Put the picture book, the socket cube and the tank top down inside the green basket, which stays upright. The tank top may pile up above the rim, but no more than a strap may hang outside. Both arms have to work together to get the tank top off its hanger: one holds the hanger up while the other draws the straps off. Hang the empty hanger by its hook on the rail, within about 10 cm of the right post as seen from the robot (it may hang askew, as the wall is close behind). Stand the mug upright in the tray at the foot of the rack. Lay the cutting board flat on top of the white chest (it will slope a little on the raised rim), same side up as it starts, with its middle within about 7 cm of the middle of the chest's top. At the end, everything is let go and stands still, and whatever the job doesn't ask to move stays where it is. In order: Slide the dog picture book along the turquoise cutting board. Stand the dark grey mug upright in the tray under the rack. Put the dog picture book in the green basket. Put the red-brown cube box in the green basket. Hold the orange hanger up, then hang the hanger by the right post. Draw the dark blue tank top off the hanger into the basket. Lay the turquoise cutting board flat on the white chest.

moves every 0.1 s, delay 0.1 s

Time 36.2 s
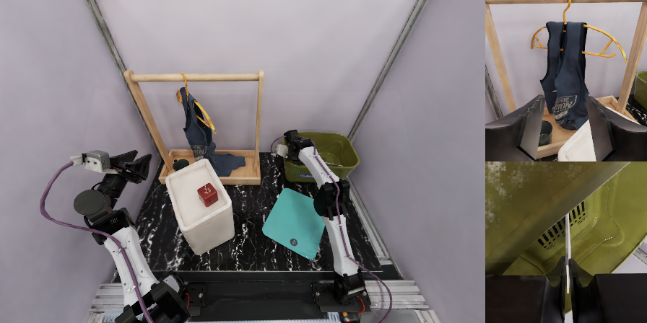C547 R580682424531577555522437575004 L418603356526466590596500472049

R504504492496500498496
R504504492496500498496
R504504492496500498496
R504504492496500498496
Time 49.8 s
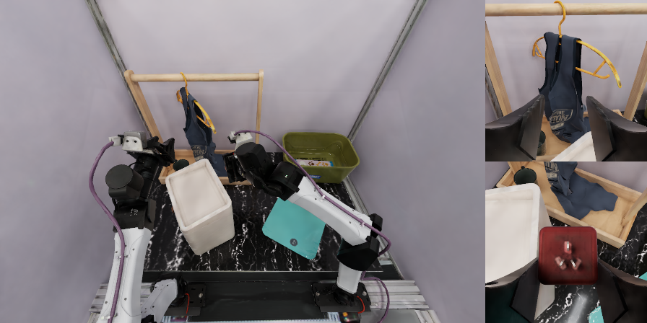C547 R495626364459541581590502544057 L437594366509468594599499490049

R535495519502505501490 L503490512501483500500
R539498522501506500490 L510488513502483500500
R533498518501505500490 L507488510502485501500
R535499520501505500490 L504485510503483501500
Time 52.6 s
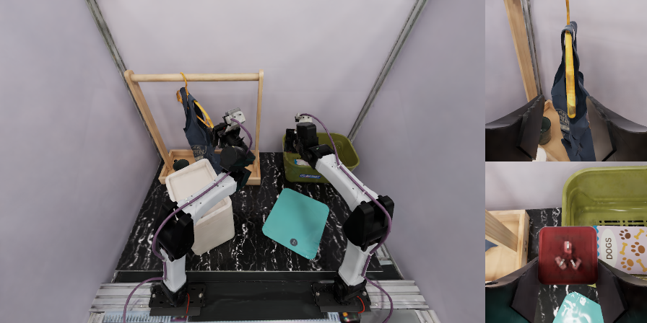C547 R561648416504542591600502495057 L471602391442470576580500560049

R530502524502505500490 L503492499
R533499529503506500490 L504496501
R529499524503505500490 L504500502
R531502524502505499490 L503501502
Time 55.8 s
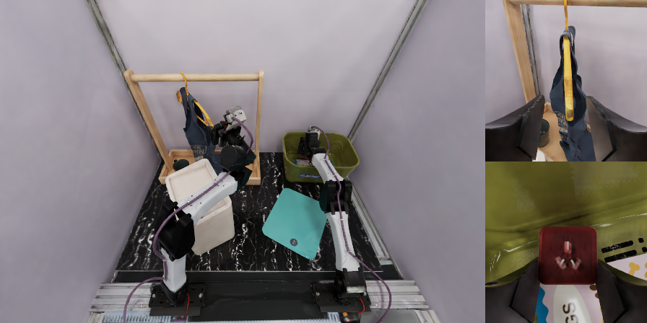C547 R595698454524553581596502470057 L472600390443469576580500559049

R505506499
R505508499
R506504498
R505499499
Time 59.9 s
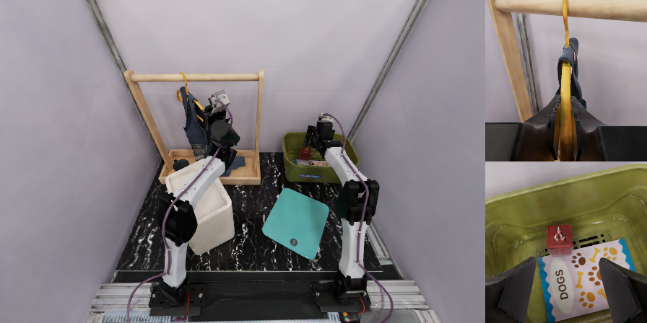C547 R595660436524542588596502472073 L458597411442468575579499561011

R464475477509484501500 L499501501500500500490
R462478476508482501500 L500498500
R461477476508482501500 L501495500
R460478475508481502500 L501492499
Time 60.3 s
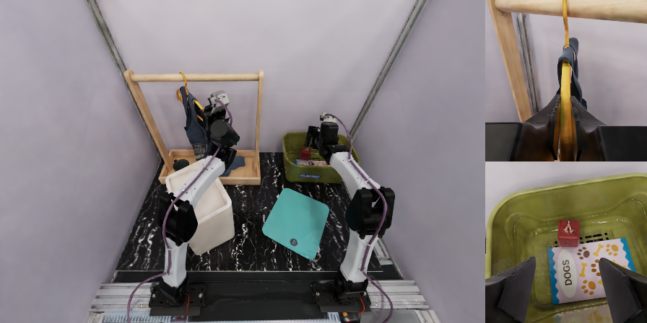C547 R589651426515536592599503483073 L458597411442468575579499561011

R460479473508481502500 L502490497
R459480473508480502500 L503488495
R459481473507480502500 L504487494
R459482473507480502505 L505484492
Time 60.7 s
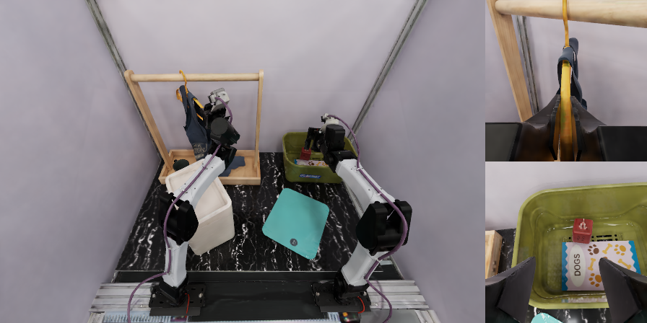C547 R582642415502529596600505496073 L458595411442469575579500561011

R459483472506480501505 L506483490
R459485471506480501500 L507482489
R459485471506480501500 L508480487
R459486471506480501500 L509478485
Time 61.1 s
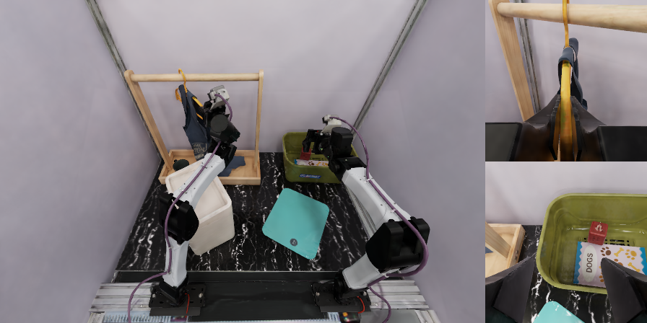C547 R574634404488522597599506510077 L458594411441470575578501562011

R460486471505480501500 L511476483
R467494482503484501500 L510479484503501500490
R468495481503484501500 L512481481503501500490
R467498478502484501500 L514486478
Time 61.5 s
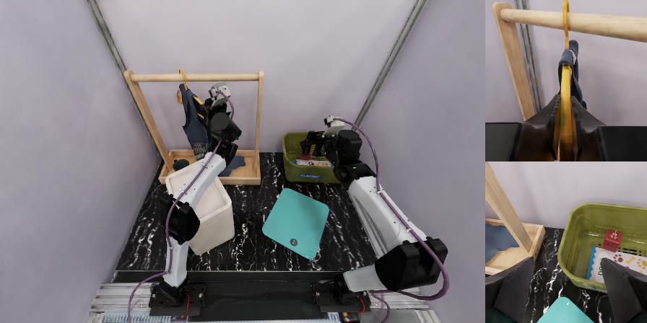C547 R568625395477515596597506522077 L460591409441470575579501562011

R463498473502482500500 L516486474
R468498480501484500500 L512487476503500498490
R468496478501484500500 L509488473503499498490
R468499477500484500500 L507489471502498497490
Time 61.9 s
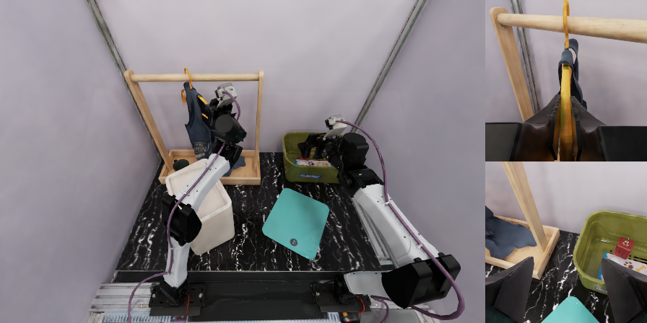C547 R563618387467509594594505533077 L465589406444469576580502560011

R464499472500482500500 L508489468502498497490
R469504479499485499500 L506487469502499497490
R469503478499484499505 L502488472502498496490
R468504478499484499505 L496488474501497496490
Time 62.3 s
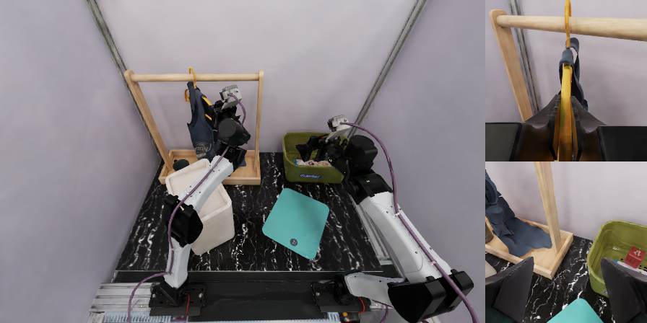C547 R557612378457503590590504542078 L469590405445467577581504559011

R464503474499482499500 L494488475501497495490
R469504479498485499500 L494488475502497495490
R472504481498486499500 L494488475502497494490
R474506485498487498500 L494487477502498494490
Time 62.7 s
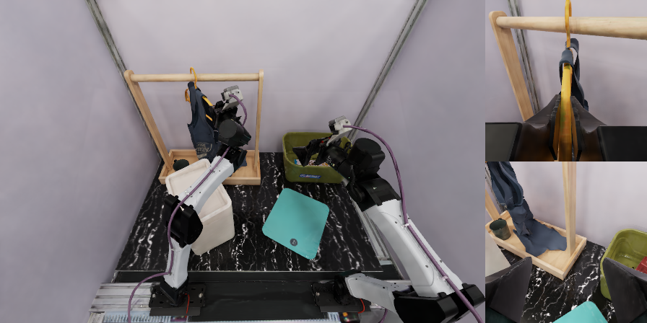C547 R551607370448500586585502552081 L469589403445467577580504559011

R474507486498487498500 L493490483501498495490
R475504486498487499500 L494495495
R478503489499489499500 L498501504
R480503492499490499500 L503506509499501504490
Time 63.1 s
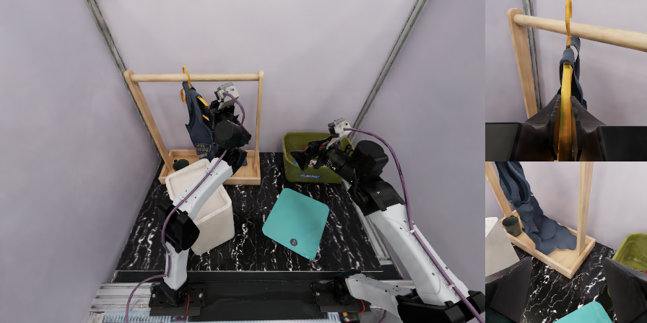C547 R548606365442500582582502558081 L467585396440470574578496562011

R480504494498491499500 L505506510499501504490
R481504495498491499500 L505505509499501503490
R482503495499491499500 L505503508500502503490
R483500494499492499500 L505503508500502503490
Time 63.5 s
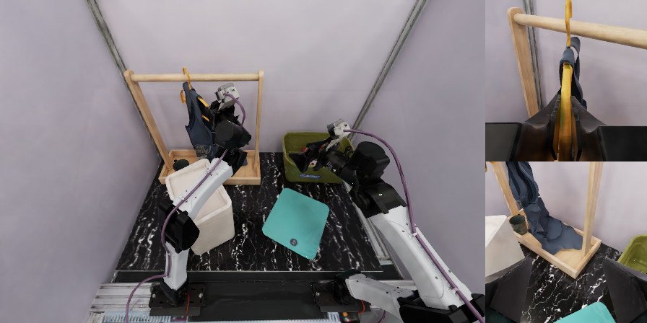C547 R546606363439500580580502560081 L467586396440470574578498562011

R483498493500492499500 L504503508
R484499495500492499500 L504503507
R486502498499493499500 L503502505
R487504501499494499500 L501501502
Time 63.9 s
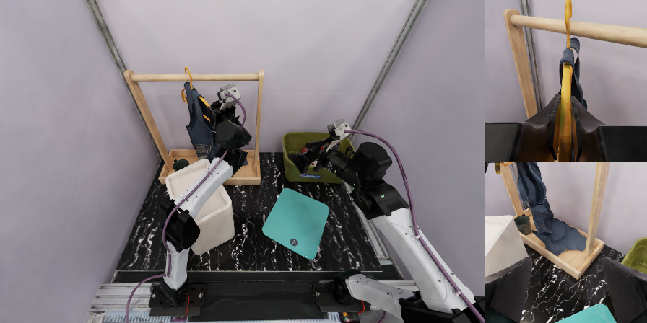C547 R545604361438499578578501562081 L468587398442469575579500561011

R487505502498494499500
R487505502498494499500 L499498498
R487505502498494499500 L499499498
R489505503498495499500 L499499498
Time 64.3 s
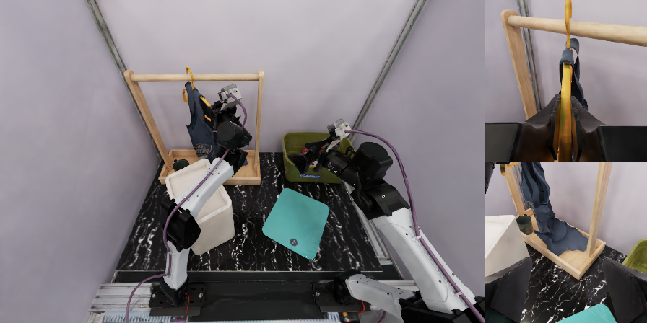C547 R544604360436499577577501564081 L468587398443468575579500561011

R492507503498497499500 L499499498
R496505502 L499499498
R498501500 L499499498
R500500500 L499499498
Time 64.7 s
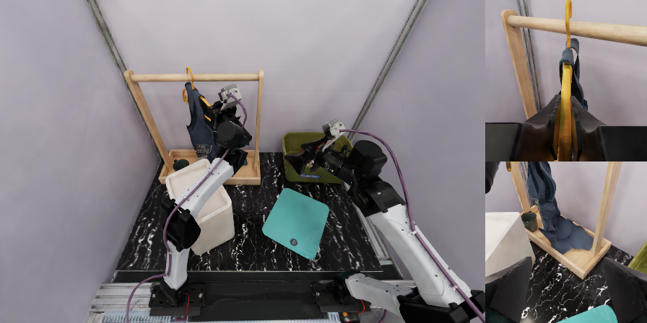C547 R541605361434501575575501566081 L468587398443468575579501561011

L499499498
L499499498
L499498498
L499498498
L499498498
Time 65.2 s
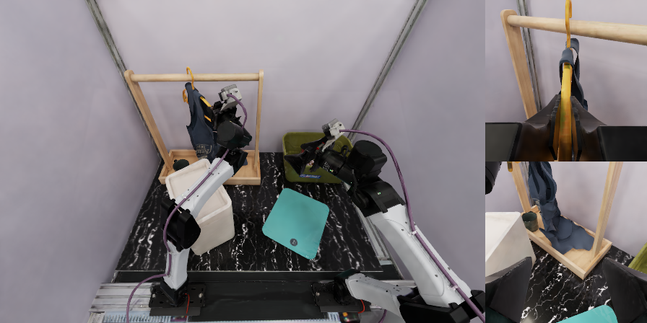C547 R541605361433501575575501567081 L468587399443468576579501561011

L498497498
L499498498
L499498498
L498498498
L498498498
L499498498
L499498498
L498498498
L499498498
L499498498
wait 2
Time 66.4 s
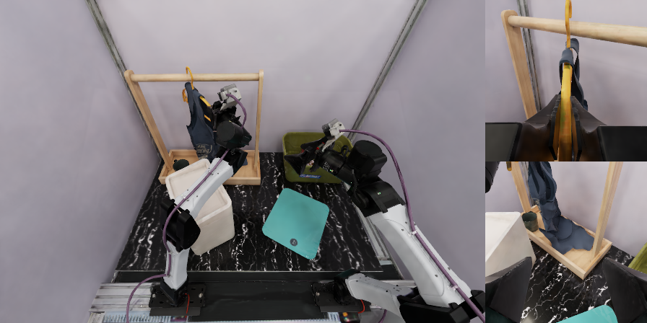C547 R541605361433501575575501567081 L468586398443468575580500561011

hold
hold
L494504491499508500490
L488508482498517500490
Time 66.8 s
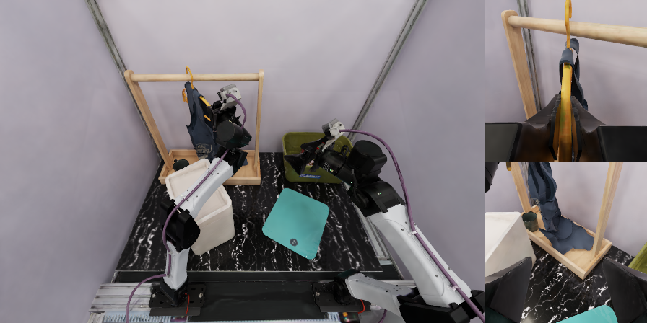C547 R541605361433501575575501567081 L468587398443469576580500560011

L483508474498524500490
L480499471501529497490
L486500475501532497490
L495511482498534499490
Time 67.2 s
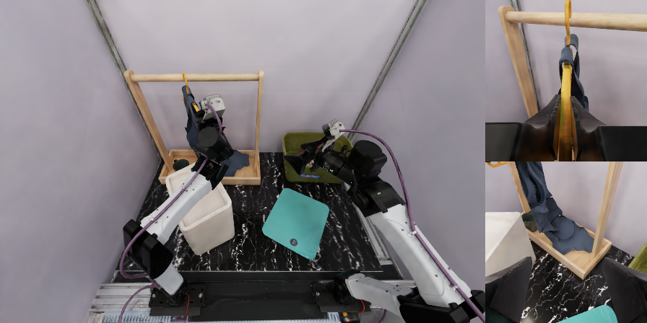C547 R541605361433501575575501567081 L458587385460469586591500542011

L501522490495535501490
L504526494493536502490
L505526498493536503490
L506522498494536502490
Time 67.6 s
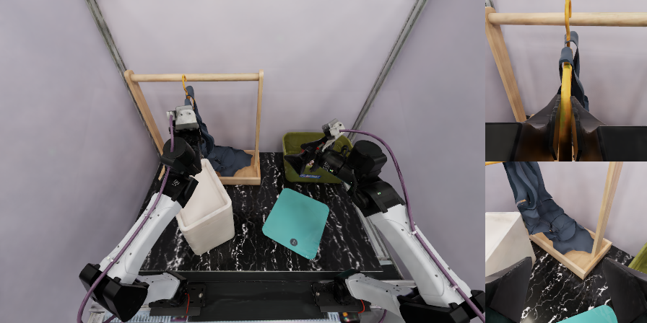C547 R541605361433501575575501567081 L451589378486471595599502515011

L507519502495537501490
L509518505495537501490
L509518510495538501490
L510516512496538501490
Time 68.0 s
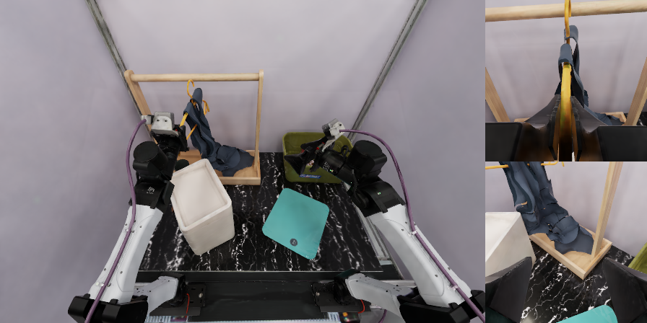C547 R541605361433501575575501567081 L447592377514475596599504486011

L509513513497538501490
L507511515498538501490
L504504514500537501490
L501494510503536501490
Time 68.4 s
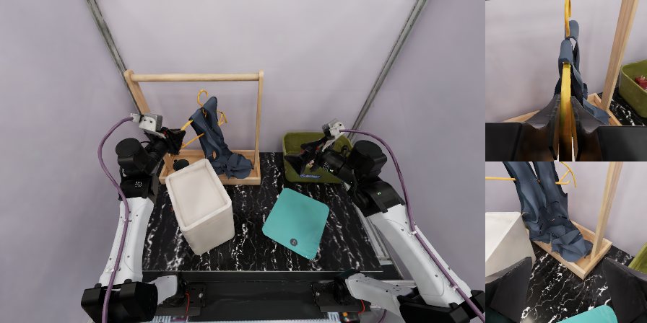C547 R541605361433501575575501567081 L446601381545483588589499455011

L500485506506535501490
L498483503508535501490
L502487503507532502490
L505492503506529502490
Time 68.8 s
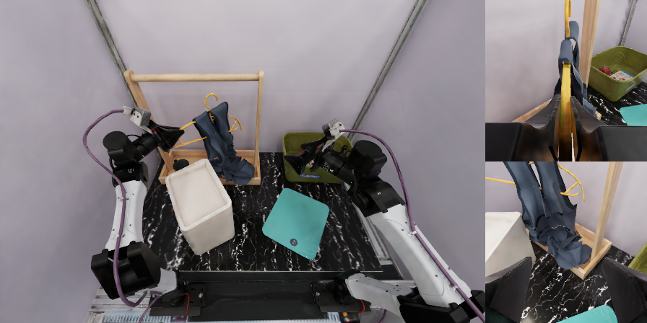C547 R541605361433501575575501567081 L444600383570481569570499428011

L519495502505522502490
L529496501505516501490
L541497499505509500490
L551498500505505498490
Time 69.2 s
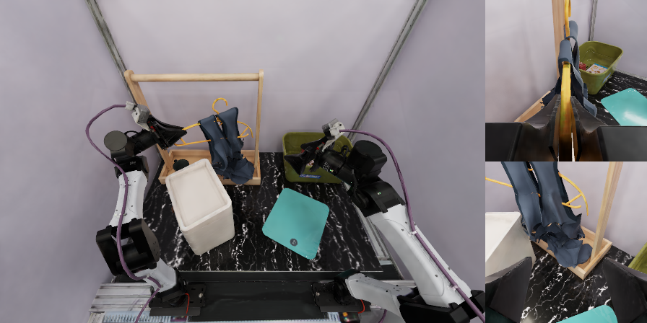C547 R541605361433501575575501567081 L451600382584482552553502415011

L556501500503499497490
L556502500502493496490
L552497502500488498490
L548496506498485500490
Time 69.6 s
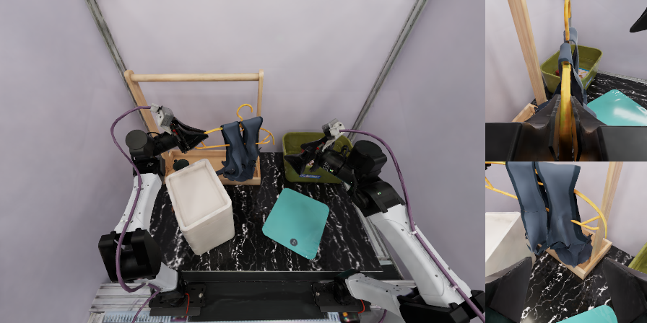C547 R541605361433501575575501567081 L473599375588480543544505411011

L542495509494482504490
L538493510492480507490
L537486507491480510490
L536485502491481512490
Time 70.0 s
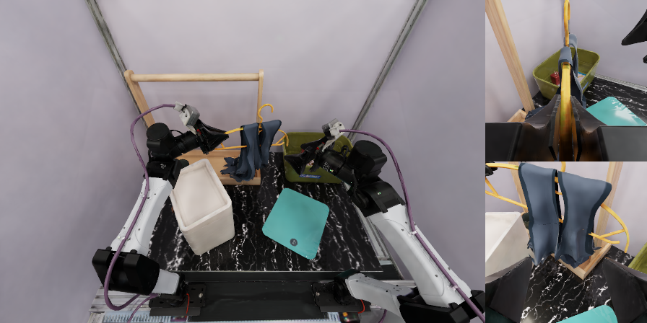C547 R541605361433501575575501567081 L489595372585486550551503414011

L538487499490482513490
L539494501489483514490
L527510513488484513490
L514522522489485511490
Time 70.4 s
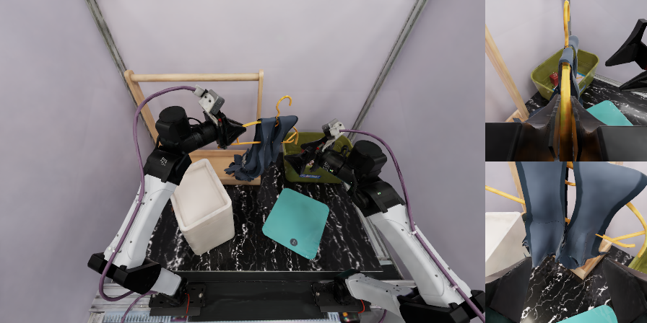C547 R541605361433501575575501567081 L504582362583494555556504417011

L501527527492487509490
L497520526496489506490
L500516521502491501490
L503515517507493496490
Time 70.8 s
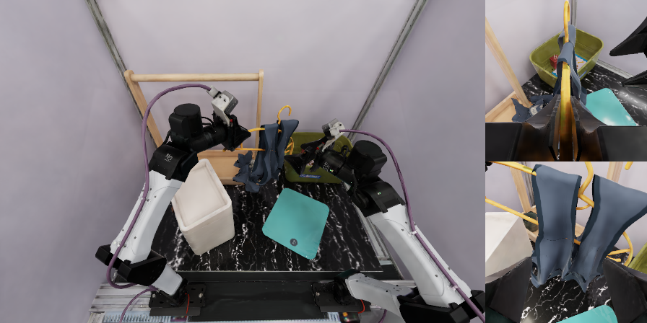C547 R541605361433501575575501567081 L504590365579505561561500421011

L505521514511493492490
L507514511515494488490
L508502508521494483490
L508495507524493479490
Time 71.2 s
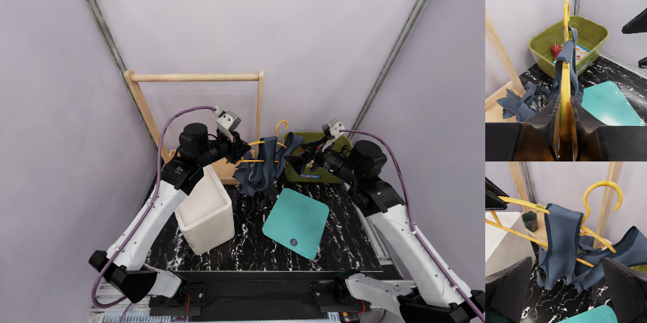C547 R541605361433501575575501567081 L505607365578504563563499422011

L508495507525493477490
L507496506524493476490
L504484508521493480490
L500473507517494484490
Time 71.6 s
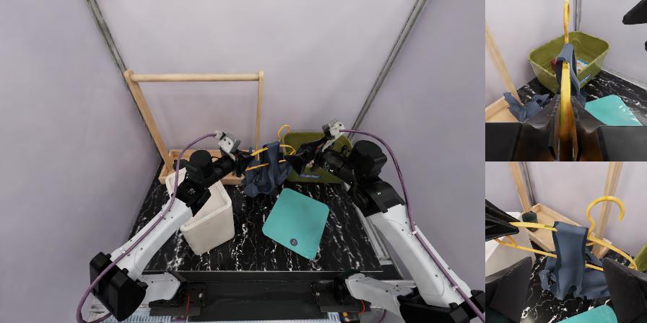C547 R541605361433501575575501567081 L508618365576488564564500424011

L497461506515494487490
L496465506512494489490
L496474507509495492490
L497480507507495493490
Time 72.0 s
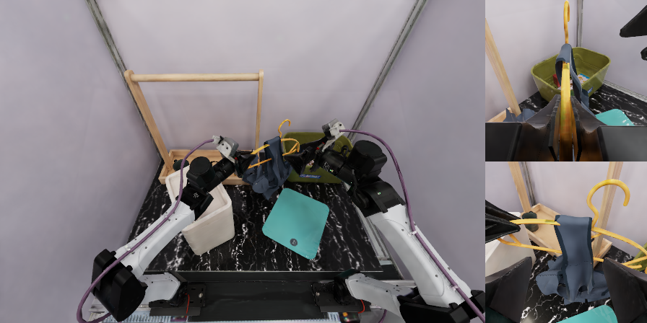C547 R541605361433501575575501567081 L508612365574478564566502424011

L498483506506496494490
L499488505504497496490
L500493504503498497490
L501498504
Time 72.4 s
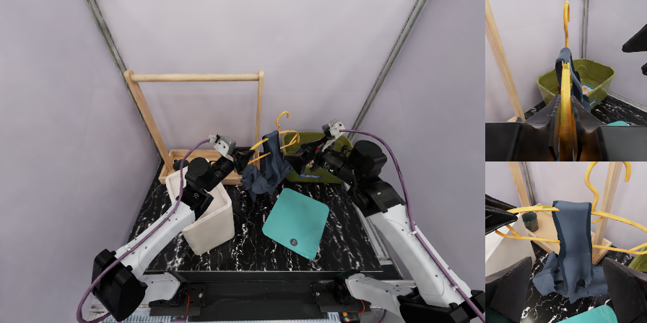C547 R541605361433501575575501567081 L507608366570471565568503427011

L502501503
L502503501
L502504500
L502503500
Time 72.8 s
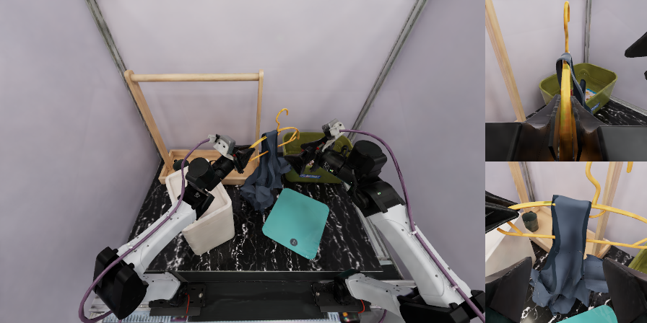C547 R541605361433501575575501567081 L507607367569469565569503428011

L502503500
L501503500
L501503500
L501502500
L500502500
L500502500
L501502500
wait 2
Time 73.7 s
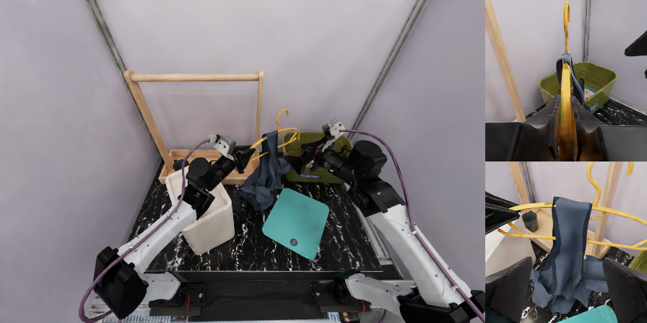C547 R541605361433501575575501567081 L508608367570470565569503428011

hold
hold
hold
hold
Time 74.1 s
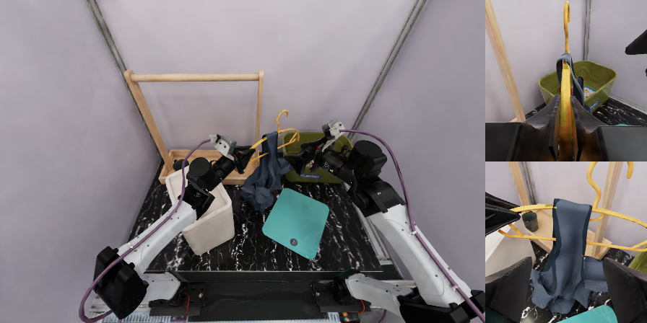C547 R541605361433501575575501567081 L508608367570471565569502428011

L500498499
hold
R494510509503498503500
R488520517506497505500
R483529524508495508500
R480525527510494510500
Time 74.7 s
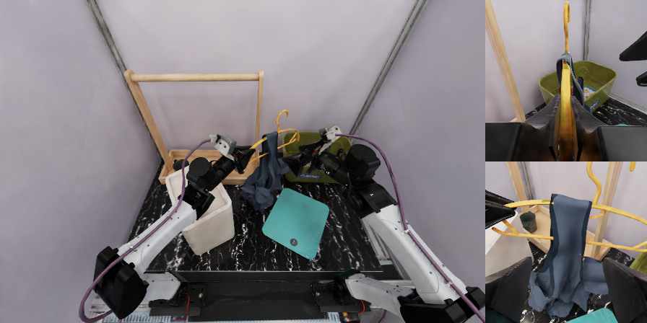C547 R540614365433498574574501567081 L508608367570470565569502428011

R478514526512494511500
R478505523513494510500
R484494514511495509500
R484488510508496507500
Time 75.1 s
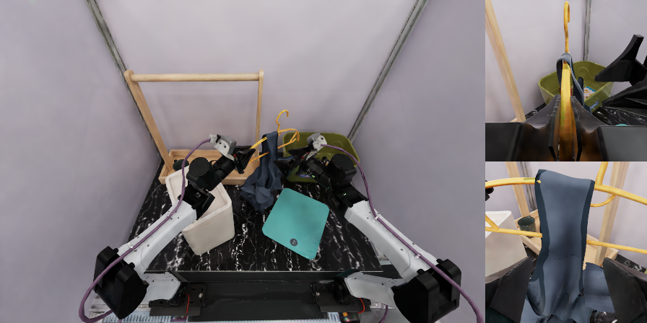C547 R535622373431489572572501569081 L508608367570470565569502428011

R484487509505497505500
R482491511503497503500
R482493512501498502500
R487489511501499502500
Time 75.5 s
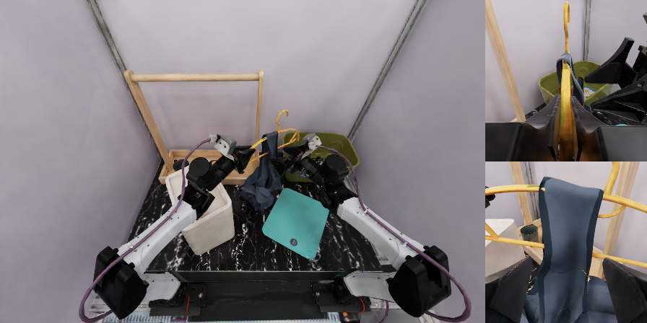C547 R530623376429486569570500572081 L508608367570470565569502428011

R490485509502500503500
R492484508503500503500
R493487508502501503500
R493489509
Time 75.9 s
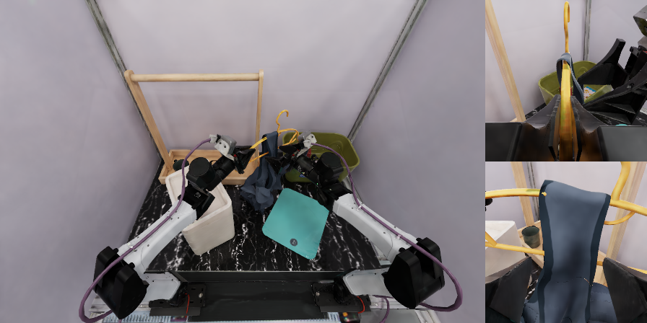C547 R528622377429485568569500572081 L508608367570470565569502428011

R492489510
R493488509
R495488507
R496488505
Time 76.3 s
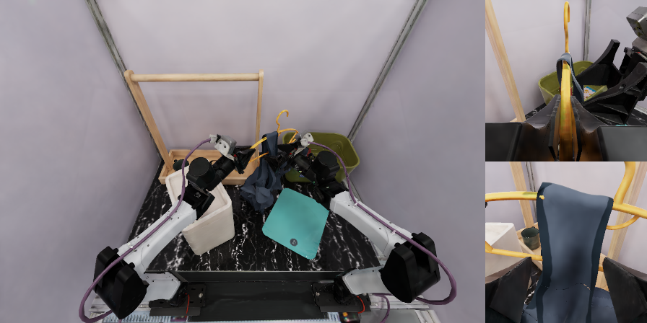C547 R526623379429485569569500572081 L508608367570470565569502428011

R497488504502501502460
R497488504501500502460
R498489504501500502467
R498490504501500502481
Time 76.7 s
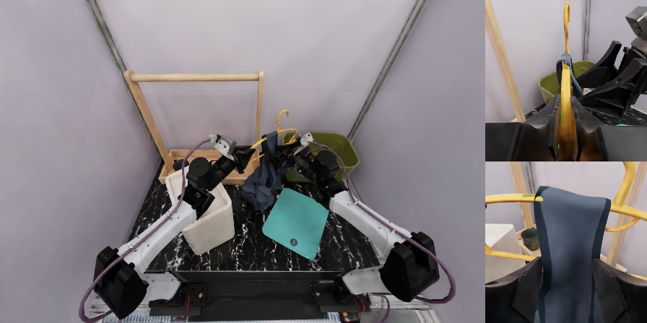C547 R526622380429484569570500572057 L508608367570470565569502428011

R498491502501500501481
R499494501500500501481
R499496500 L501502499
L501502499
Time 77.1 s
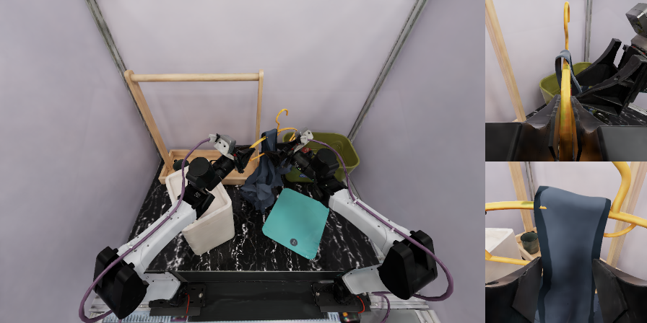C547 R526619380429482568570500572057 L507607367569470565569502428011

R500502500 L500502499
R500503500 L500502500
R500503500 L500502500
R500503500 L500502500
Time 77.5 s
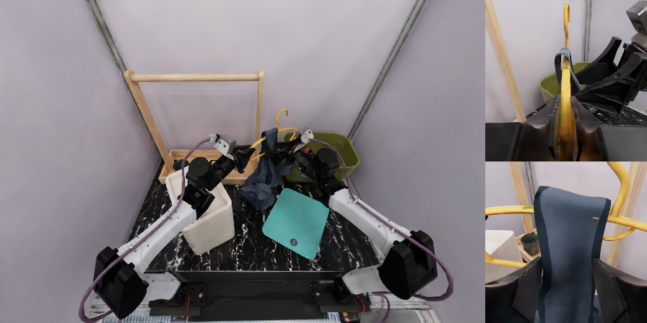C547 R526619380429482568570500572057 L507607367569470565569503428011

R500503500 L500502500
R500503500 L500502500
R500502500 L500502500
R500503500 L500502500
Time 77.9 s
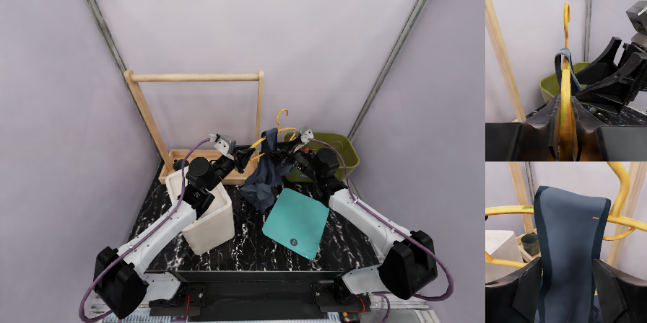C547 R526619380429482568570500572057 L507607367569470565569503428011

R500502500 L500502500
R500502500 L500502500
L500502499
hold
